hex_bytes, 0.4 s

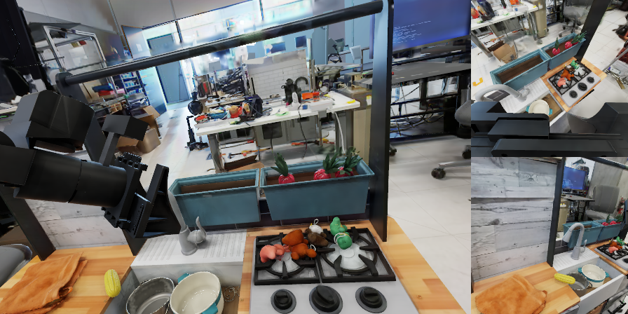R -173 222 316, 52 64 56, 72 1 -69, 74. Camera 573, -8 38 92, 98 20 0

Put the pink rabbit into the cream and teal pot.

7F1837A516EC8178E3000
